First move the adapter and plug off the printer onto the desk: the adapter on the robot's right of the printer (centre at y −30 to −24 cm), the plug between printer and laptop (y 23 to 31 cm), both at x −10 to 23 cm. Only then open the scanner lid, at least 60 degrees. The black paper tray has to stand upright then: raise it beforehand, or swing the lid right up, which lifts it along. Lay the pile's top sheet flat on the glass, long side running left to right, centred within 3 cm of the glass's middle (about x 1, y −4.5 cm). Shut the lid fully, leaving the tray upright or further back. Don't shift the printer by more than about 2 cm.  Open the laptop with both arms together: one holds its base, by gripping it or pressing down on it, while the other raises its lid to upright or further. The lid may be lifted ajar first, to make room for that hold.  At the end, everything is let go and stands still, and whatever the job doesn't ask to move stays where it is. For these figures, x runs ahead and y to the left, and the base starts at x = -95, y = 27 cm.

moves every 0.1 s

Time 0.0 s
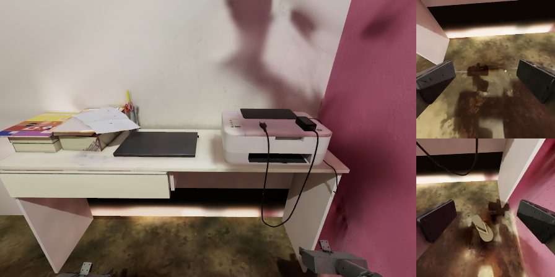C526 R597679370502567574600503494086e600637245 L400690360502566575600502496086e391640234 E500526

R500493500e500493500 L500493500e500493500
R502487500e501486500 L502486499e502486499
R502483500e501482500 L502483499e502482499
R502483500e500482500 L501483500e501482500
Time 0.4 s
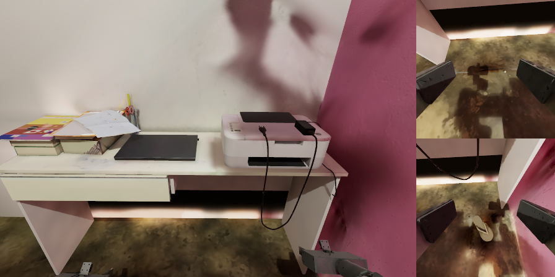C526 R604678374501567574600503497086e609638249 L407690359500566575600502498086e401640233 E500526

R502483499e500482500 L501483500e501483500
R501483499e501483500 L501483499e501483499
R501484500e501482500 L501483499e501483499
R501484500e500482500 L502483499e501482499
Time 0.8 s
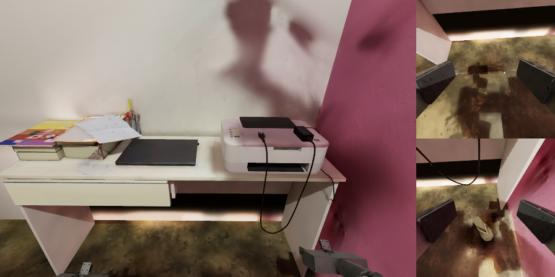C525 R602673370503567574600503494086e605632246 L404685361502566575600502495086e395635235 E500526

R501483500e500482500 L502482500e501482500
R502483500e500482500 L501482500e501483500
R502483500e500483500 L501483499e501483499
R501483499e501482500 L501483499e501483499
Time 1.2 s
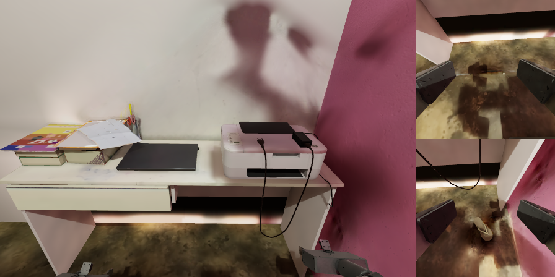C526 R601674374501567574600503496086e606633250 L403685360501566575600501498086e397636235 E500526

R501483499e501482500 L501483500e501482500
R501483500e500482500 L501483500e502482500
R501483500e500482500 L501482499e502483499
R502483500e501482500 L502483499e501483499
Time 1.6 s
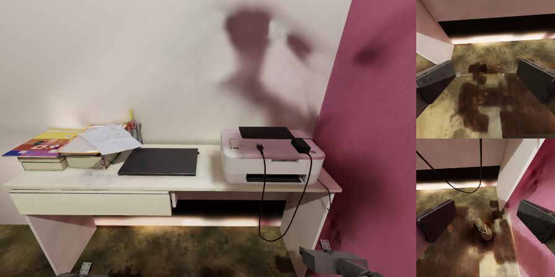C526 R597679372501567574600503496086e602639248 L400691359500566575600502498086e394642233 E500526

R502483500e501482500 L501483499e501482500
R501484499e500482500 L501482500e501482500
R501483499e500483500 L501483500e501483500
R502483500e500483500 L501483499e501483499
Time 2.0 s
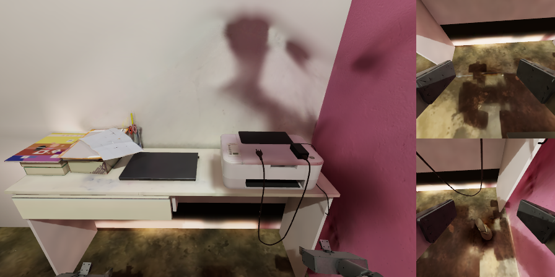C525 R599676371502567574600503495086e603635247 L401688359501566575600502497086e394638233 E500526

R502484500e501482500 L502483499e501482499
R501483500e501482500 L501483500e501482500
R501483500e500482500 L501483500e501483500
R501483500e500482500 L502483499e501483499
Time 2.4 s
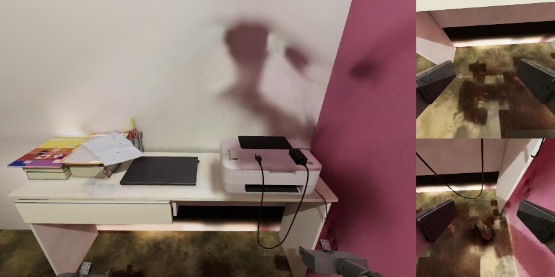C526 R599677373502567575600503495086e602637249 L401689361501566575600502497086e394639235 E500526

R501483500e501482500 L501483499e501482499
R502483499e501482500 L501482500e501482500
R502483499e500483500 L501482500e501483500
R501484500e500483500 L501484499e501483499
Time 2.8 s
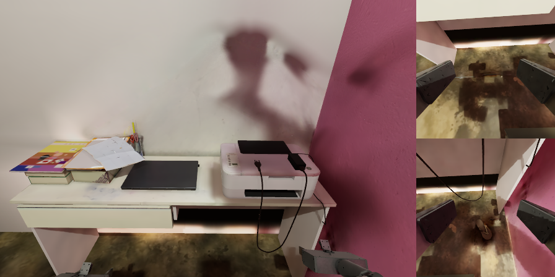C526 R600677371501567574600503496086e605637246 L402688357500566575600502498086e396640231 E500526

R501491500e500490500 L501491499e501490499
R502497500e501496500 L501497499e502497499
Re501500500 Le502500500
Re500500500 Le501500500
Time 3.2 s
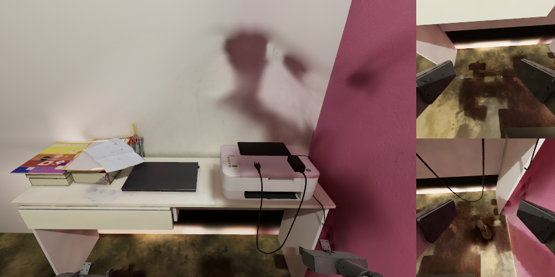C525 R602674377499567574600503498086e609633253 L404685359499566575600502500086e401636234 E500526

Re500500500 Le501500500
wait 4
R499492499501499500500 L500490503501501505500
R498483498 L499480506501502510500
R497466498503497500500e522495500 L498463511502505518491
R495454497505495500500e532493501 L496448516503506525491
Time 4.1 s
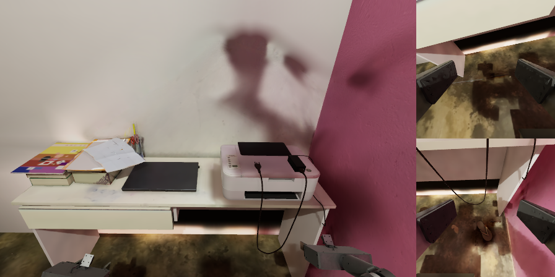C525 R601663376497564577600503502086e614632253 L403674362489564576597523495080e402636237 E500526

R497450496505495499495 L496444518503506527489
R497448496504496499495 L496443518503507527491
R495448496504495500500e527488510 L497443517503507527490
R495447496505495500500e533484512 L497442518504507527491
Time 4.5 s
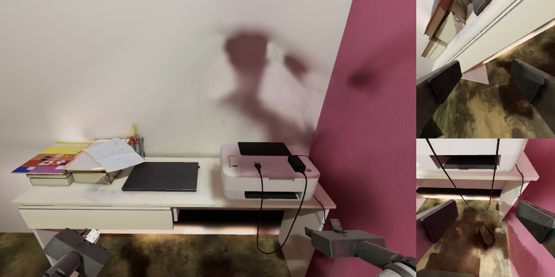C525 R598640374491558581600502509082e624628256 L402650370473553581578561486066e402635249 E500526

R496446496505495499500 L497442518504507527489
R497447497505495500500 L496442518503506527491
R496448497505496500494e525480517 L496442518503506527490
R496449497505496500494e527476519 L497441518504507527492
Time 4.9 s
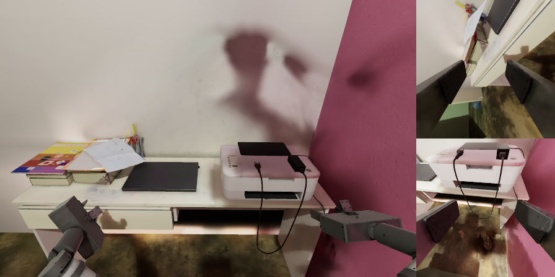C525 R596620373486553584599502516078e633622263 L400627377464538585550585483054e398631261 E500526

R498464497504496499500 L497442518504507527489
R499476498502498500500 L496443517504506527491
R499489499e512489505 L497458512503504520494
R500497500e513490501 L498471509502503512495
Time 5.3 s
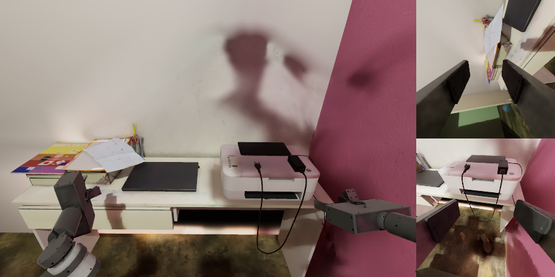C525 R595609372483550585598501519076e638617267 L399604384461519590511598484043e391624271 E500526

L499486504501502506500
L500496501
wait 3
B505501498
B509503496
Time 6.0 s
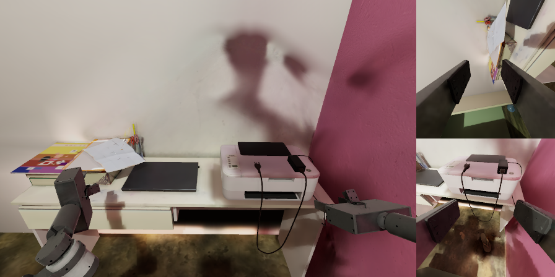C525 R596609372483550585598501519076e640616267 L398601385461517590507599484042e389623273 E500526

B514505495
B517506494
B518507494
B518507494
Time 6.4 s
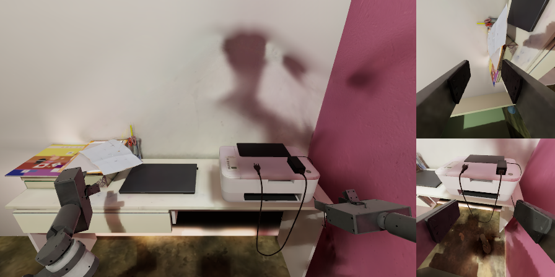C526 R592617369484550585598501518076e634624263 L395609385462517591507599484041e384631272 E500526

B518508495
B518508494
B518508494
B518507494
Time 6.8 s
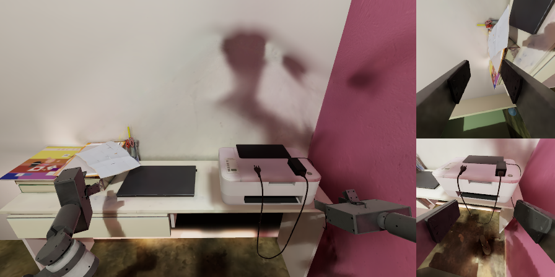C526 R595613368485550585599501517076e636620262 L398606386463517591507599484041e386627274 E500526

B518507494
B518507494
B518508494
B518508495
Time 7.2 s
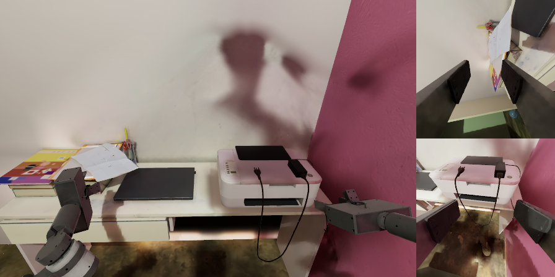C526 R592612364485550585599501517076e633619258 L395604383464517592507599484041e383626271 E500526

B518508495
B518507494
B518507494
B518507494
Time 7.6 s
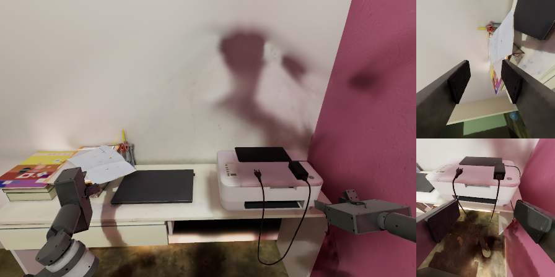C526 R594611366485550585599501517076e636618260 L398604384463517591507599484041e386625272 E500526

B518507494
B518508494
B518508494
B517508494
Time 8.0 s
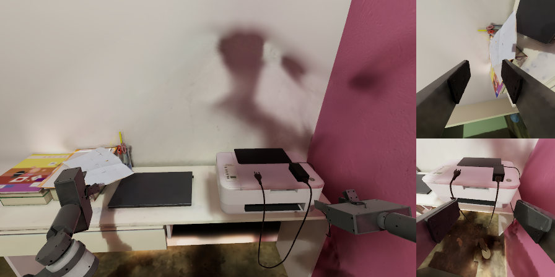C526 R594610372485550585599501517076e635617266 L397603390463517591507599484041e385624278 E500526

B517508494
B517507494
B518507494
B518507494
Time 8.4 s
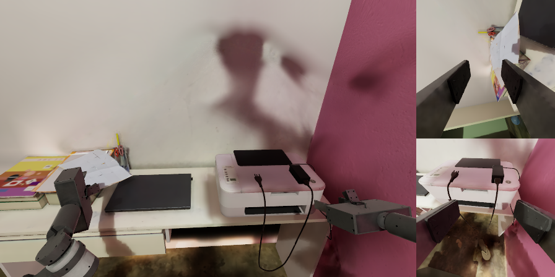C526 R594612367485550585599501517076e635619261 L397605385463517591507599484041e385627273 E500526

B518507494
B518508495
B518508495
B518508494
